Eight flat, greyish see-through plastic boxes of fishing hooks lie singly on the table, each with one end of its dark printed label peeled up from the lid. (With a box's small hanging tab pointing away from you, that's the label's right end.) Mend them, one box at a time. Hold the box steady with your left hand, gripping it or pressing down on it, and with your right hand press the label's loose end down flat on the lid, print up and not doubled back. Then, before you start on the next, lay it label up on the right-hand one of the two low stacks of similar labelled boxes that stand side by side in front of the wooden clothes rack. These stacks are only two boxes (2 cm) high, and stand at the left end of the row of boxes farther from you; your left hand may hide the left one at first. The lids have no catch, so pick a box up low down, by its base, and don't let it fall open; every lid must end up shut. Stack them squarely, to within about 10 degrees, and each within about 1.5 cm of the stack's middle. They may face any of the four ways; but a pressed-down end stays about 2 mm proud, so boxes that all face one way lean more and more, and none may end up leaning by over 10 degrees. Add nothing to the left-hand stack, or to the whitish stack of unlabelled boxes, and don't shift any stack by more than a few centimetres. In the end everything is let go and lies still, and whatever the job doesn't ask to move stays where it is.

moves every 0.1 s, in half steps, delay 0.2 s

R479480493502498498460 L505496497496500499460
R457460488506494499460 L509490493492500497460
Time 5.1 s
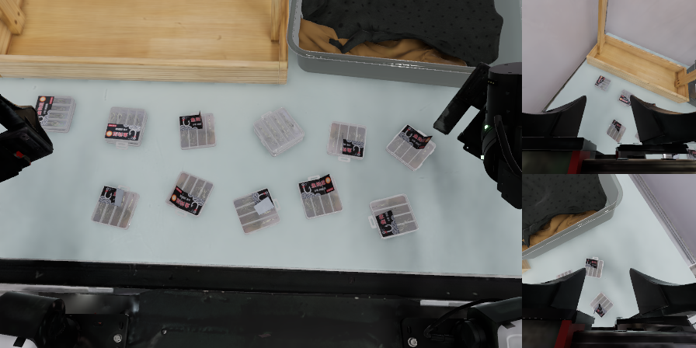C568 R580643325537563568584508447088 L413620316469526591592485536088

R434458480507488497460 L517498494484504496460
R428454479509486495460 L523496495483506493460
R431468477505486493460 L525502498479508493460
R433484476502486488471 L525510496477510490470
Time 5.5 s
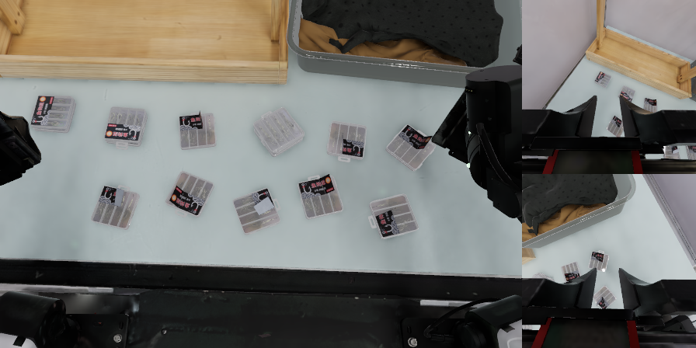C568 R571641323531563571589507455037 L414622316470532590593487535038

R433488478502486488492 L525512496475510490492
R432488480502486488500 L527512496475512490500
R432486484504486488500 L525512496475510490500
R431482486505486491500 L523512495475510490500
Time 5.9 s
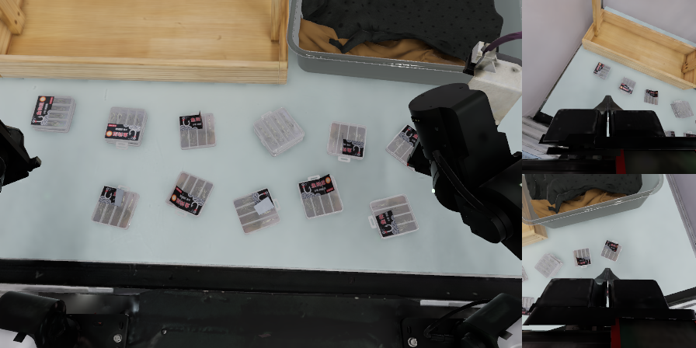C568 R555641318522563575595502470000 L417626315474547584594490534000

R429482487505484491500 L521512495477508490500
R427482489505484491500 L519510497477508490500
R424482493507484493500 L519508497477508490500
R422482494507484493500 L518506499477508490500
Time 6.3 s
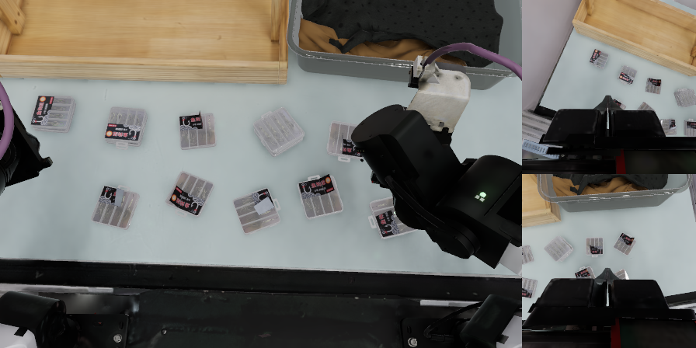C568 R542641314513563577599498484000 L420632315480561576595493531000

R449482500509492495500 L512500498485504494500
R445480504509490497500 L512502498485504494500
R439478505510488500500 L510502498485504494500
R442476507512490500500 L510498501489504494500
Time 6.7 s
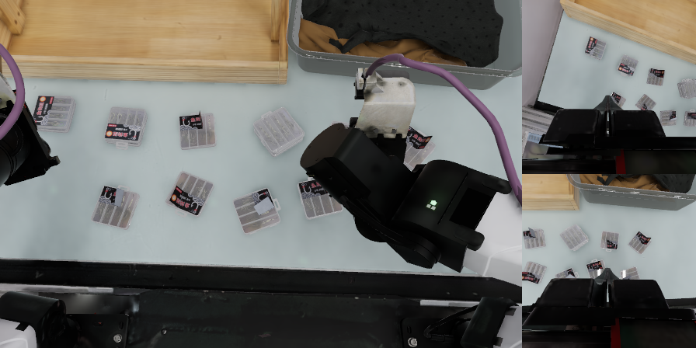C568 R531641312507563577600495495000 L422635315483570570596495529000

R429478503510484500500 L512502502485506494500
R424480505509482495500 L512504500483508493500
R440478507509486497500 L510496501487506494500
R433482504509482497500 L510500500485508494500
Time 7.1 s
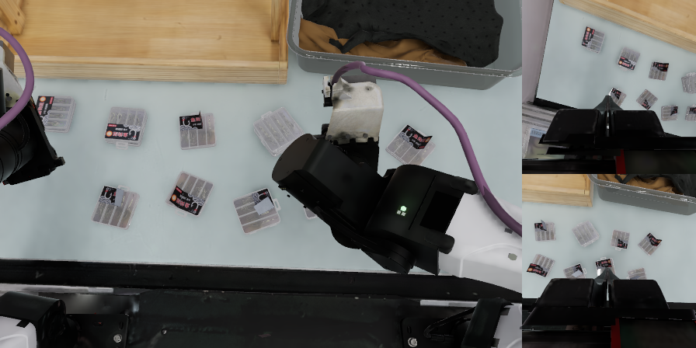C568 R522642311501563578600494503000 L423638314486576563596496527000

R429486499507480497500 L512502498482510495500
R437484501506484499500 L510498501486508496500
R423488499504480499500 L510504501484510498500
R422490496502478498500 L510506500482510497500
